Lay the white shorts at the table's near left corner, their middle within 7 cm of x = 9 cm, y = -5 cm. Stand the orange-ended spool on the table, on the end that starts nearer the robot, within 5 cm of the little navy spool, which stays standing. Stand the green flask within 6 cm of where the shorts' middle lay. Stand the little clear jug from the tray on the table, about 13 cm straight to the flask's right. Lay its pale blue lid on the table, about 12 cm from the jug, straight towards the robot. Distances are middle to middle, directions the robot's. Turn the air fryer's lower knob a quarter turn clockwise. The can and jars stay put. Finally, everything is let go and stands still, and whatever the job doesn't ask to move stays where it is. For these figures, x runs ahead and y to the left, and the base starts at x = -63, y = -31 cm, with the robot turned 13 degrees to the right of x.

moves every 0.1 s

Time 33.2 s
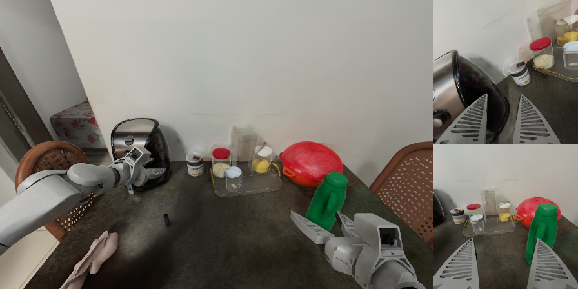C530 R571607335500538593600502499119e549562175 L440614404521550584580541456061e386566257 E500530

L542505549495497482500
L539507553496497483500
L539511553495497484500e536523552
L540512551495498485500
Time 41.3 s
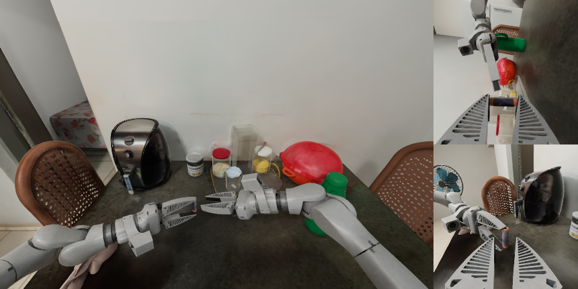C530 R490623361409531526531512594039e583602257 L478629361588509546497599488055e388569262 E500530

L500498500
L500498500
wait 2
R491503503
R484506505
R484505507
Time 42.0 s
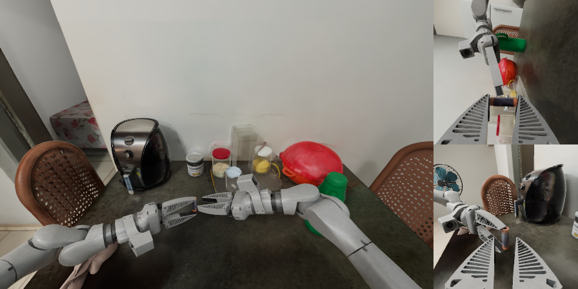C530 R486625362409531526531512594039e581602258 L478629361588508546497599488055e388569262 E500530

R487504506
R491502504
R493502503
R493502503
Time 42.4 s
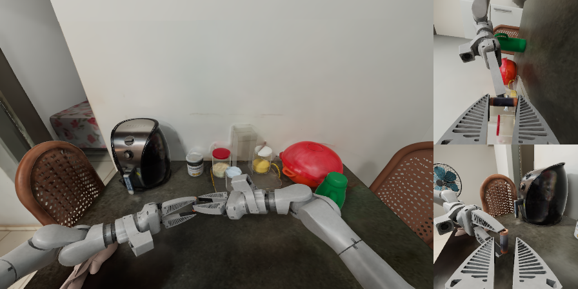C530 R482627364409531526531512594039e578602259 L478629361588508546497599488055e388569262 E500530

R493502502
R494501502
R495501502
R495501502
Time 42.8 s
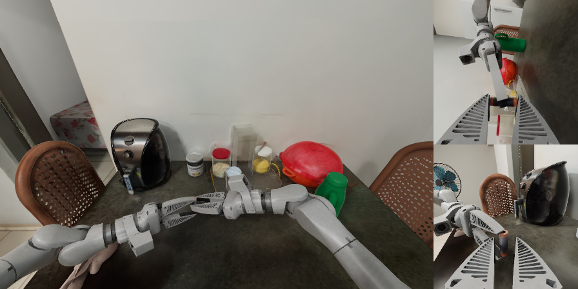C530 R480627365409531526531512594039e577603260 L478629361588508546497599488055e388569262 E500530

R494502502
R496501501
hold
hold
